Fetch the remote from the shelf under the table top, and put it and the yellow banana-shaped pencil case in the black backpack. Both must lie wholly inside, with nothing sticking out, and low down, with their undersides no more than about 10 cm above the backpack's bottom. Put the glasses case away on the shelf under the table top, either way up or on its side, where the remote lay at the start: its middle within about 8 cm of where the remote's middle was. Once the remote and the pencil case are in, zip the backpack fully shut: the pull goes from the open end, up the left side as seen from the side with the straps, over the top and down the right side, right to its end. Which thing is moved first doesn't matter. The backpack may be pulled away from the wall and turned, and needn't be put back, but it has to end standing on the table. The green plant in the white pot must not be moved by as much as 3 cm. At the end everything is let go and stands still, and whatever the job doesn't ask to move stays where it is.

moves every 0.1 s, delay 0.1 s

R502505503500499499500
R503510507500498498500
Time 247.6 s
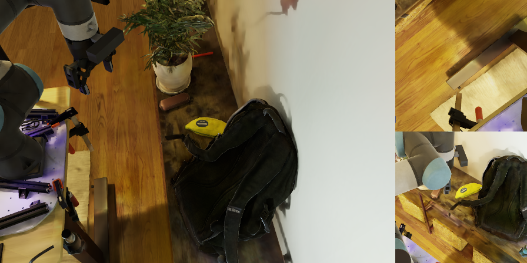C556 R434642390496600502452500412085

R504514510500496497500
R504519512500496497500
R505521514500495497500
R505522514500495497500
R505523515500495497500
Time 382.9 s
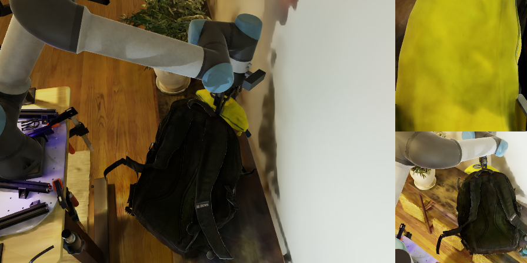C556 R522697409484596479435473429069

R506511484493511499490
R504508491496506500490
R502505495497503500490
R502504497
R501503498
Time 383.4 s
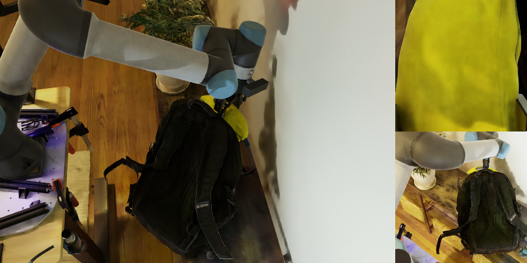C556 R523699406482595475428471437069

R501503499
R501503499
R501502500
hold
hold
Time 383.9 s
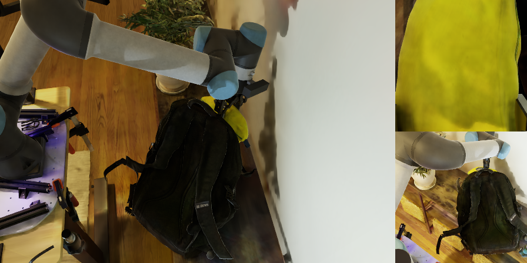C556 R523700405482595474428470438069

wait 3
R493507493499501504490
R478524476495502513490
R457543455489504525490
R440556437484505535490
R431557430482505539490
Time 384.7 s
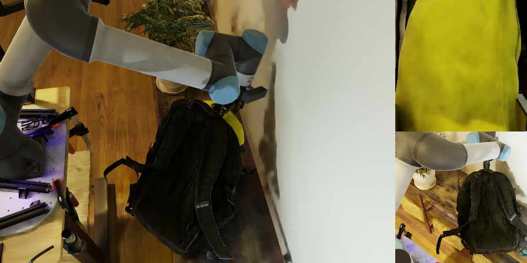C556 R517706399469590470432457441069

R439547438485504535490
R456531455489503525490
R473518472494502516490
R485509485497501509490
R493505492498500504490
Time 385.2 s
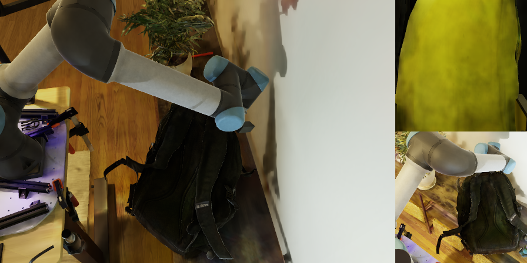C556 R503717385445574461445433450069

R496503495
R497503496
R497503497
R497503497
R497503498
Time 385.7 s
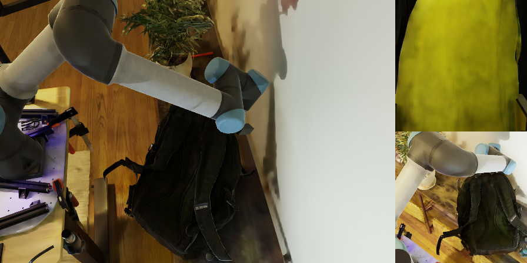C556 R502717384444572460447431450069

R497503498
R497503498
R497503499
R497503499
R497502499
R497502499
R497502499
R498502499
R498502499
R498502499
R499501499500501501514
R500500500500501501511
R500500500500501501511
R500500500501501501511
R500500500501500501509
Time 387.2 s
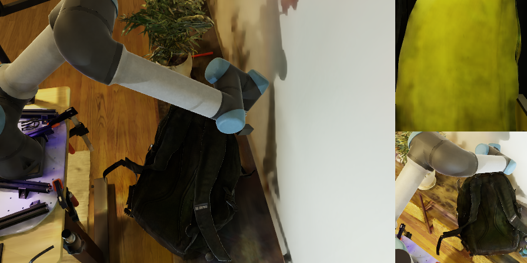C556 R502718384443572460447431451076

hold
hold
hold
hold
hold
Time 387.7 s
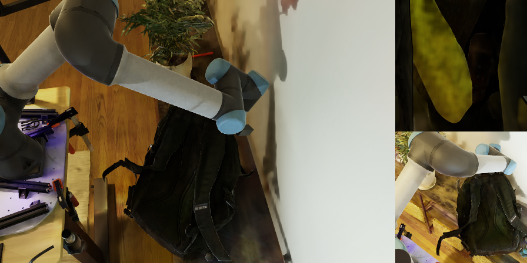C556 R502718384443572460448431450080

hold
hold
hold
R506496506501500496500
R522486521505500487500
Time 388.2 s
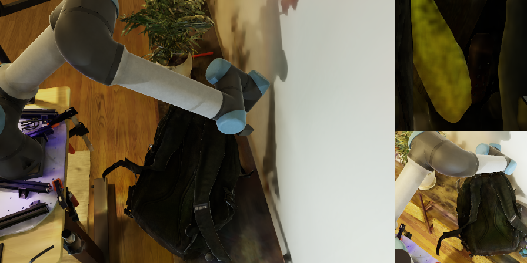C556 R502718384443572461448431450080

R542471542510498475500
R559453561515497464500
R566441570517495460500
R558442564516494464500
R540455547512495474500
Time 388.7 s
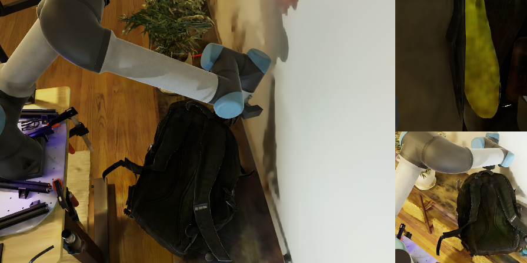C556 R517707398468590470432456442080

R524470530507497484500
R511483517504498492500
R504491509502499496500
R500496505
R499497503
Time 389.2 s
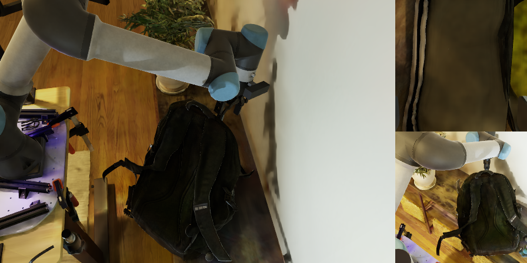C556 R524700405481595475428469438080

R498499502
R498499501
R499500501
hold
hold
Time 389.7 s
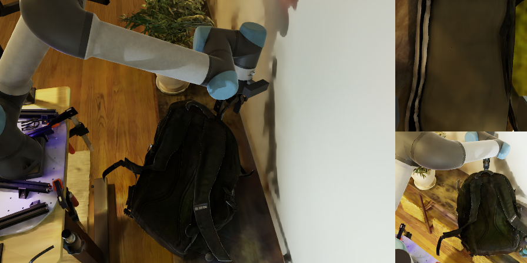C556 R523700405482595475428470437080

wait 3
R500501500500498500500
R500501501501495499500
R500502503502491499500
R499502504503487498500
R498501506503483498500
R497501507504479497500
R496501509504475496500
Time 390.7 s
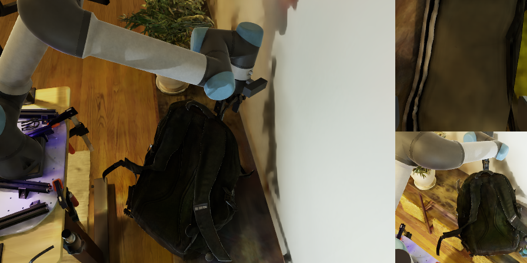C556 R523700406486596475435472430080

R495500510504472495500
R494500511504469495500
R493499512504466494500
R491498512503463494500
R489497513502461493500
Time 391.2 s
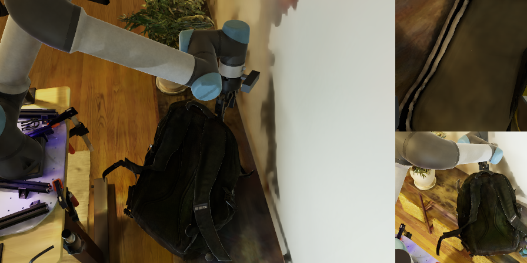C556 R522701409497597477457478412080

R487495513501458493500
R485494513499457492500
R482492514498455492500
R480491514496454491500
R477489514494453490500
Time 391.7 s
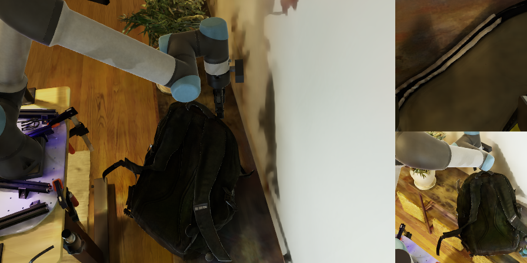C556 R518699413514597480497480402080

R475488513493453490500
R473486513491453489500
R471485512489454489500
R469484511488454489500
R467483511486455489500
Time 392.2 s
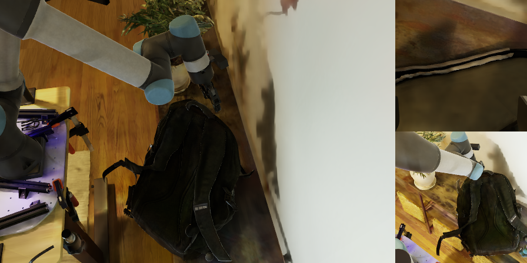C556 R511696417533593484541471413080

R466482510485456488500
R464481509484458488500
R463480508483460488500
R463480507483462488500
R463480507482464488500
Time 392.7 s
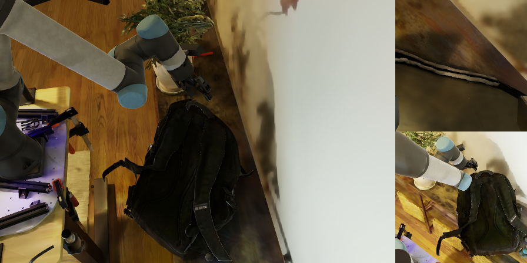C556 R501691420550586489569453445080

R463480506482467488500
R464480505483469489500
R466481504483472489500
R468483503484475490500
R471484503486478491500
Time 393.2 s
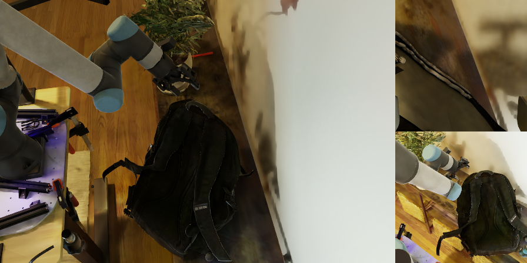C556 R491685421563578494576438480080

R474486502487481492500
R477488502489485493500
R482491501491488495500
R486493501494492496500
R491495500496495498500
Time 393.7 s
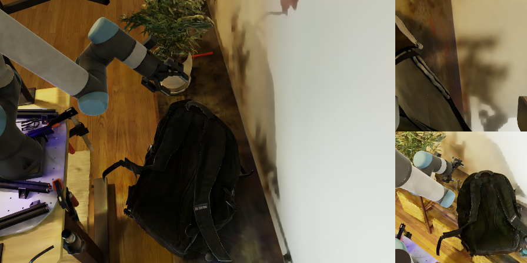C556 R484681422569572496572431503080

R494497500498497498500
R497498500
R498499500
hold
R497506499498500502500
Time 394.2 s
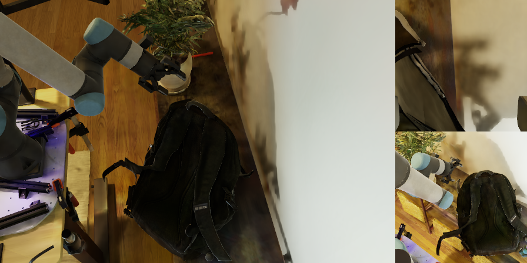C556 R482680422571571497571429507080

R492522497492499507500
R483544493483499514500
R472569488472497522500
R459587482460494529500
R447596476449490535500
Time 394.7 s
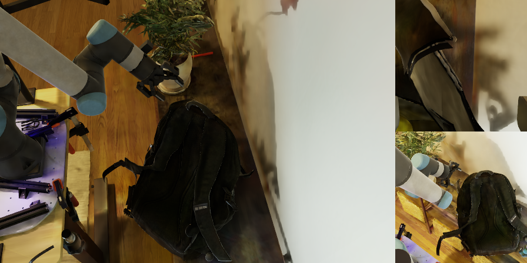C556 R477692420561578486579441519080

R438595471441485539500
R434586467435481540500
R436571467432477540500
R442555470434474537500
R453539476439473534500
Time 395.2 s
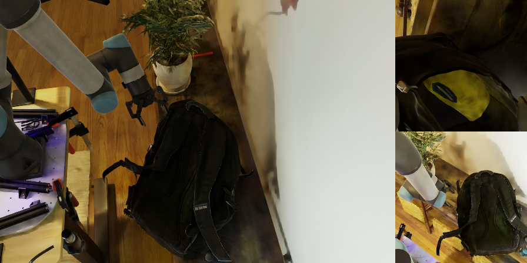C556 R458719411535575444585500553080

R464526483448475528500
R476516490461480521500
R486509495474487513500
R493505498485492508500
R498502500492496504500
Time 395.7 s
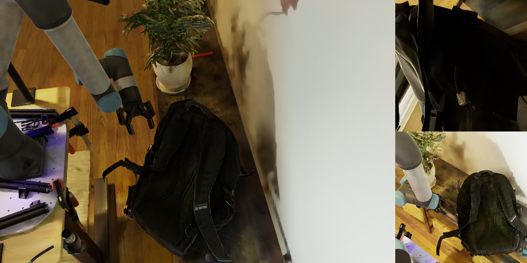C556 R449725407534554423568543560080

R500501500496498502500
hold
hold
hold
hold
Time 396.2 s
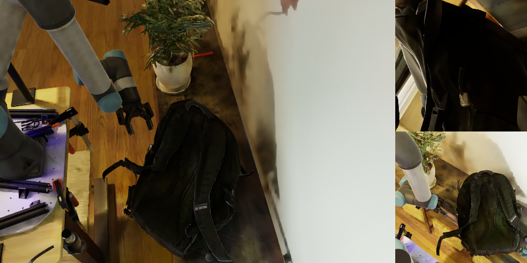C556 R449725406535551421565548559080

hold
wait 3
R500505496500500500460
R501509492500500500460
R501512489500500500460
R501514487
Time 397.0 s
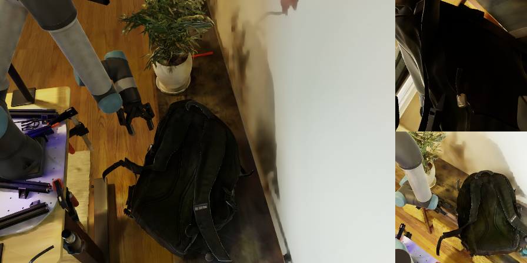C556 R449726406535551421565548559073

R500514486500500500464
R500513486500500500479
R500512487500500500491
R500510488500500500481
R501509489500501500488
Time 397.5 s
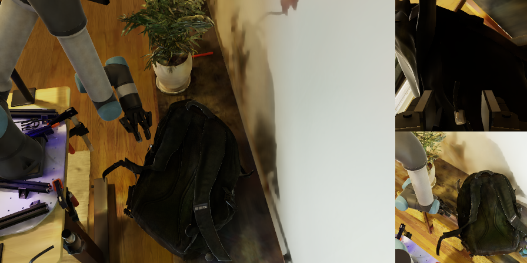C556 R450730403535551421565547559031

R501507489500501500491
R501506489500501500491
R501506490
R501505491
R500505491
